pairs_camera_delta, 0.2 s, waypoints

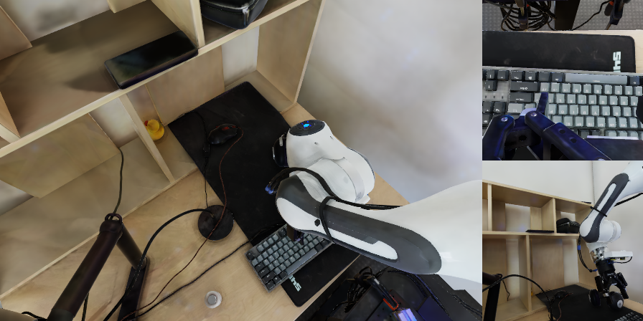R 196 198 709, 21 76 61, -82 48 -31, 88. Camera 885, 1 -46 -89

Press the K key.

position x=+14 y=+1 z=-13 rotation rx=+0.2 ry=+2.0 rz=-1.1 grip=-1
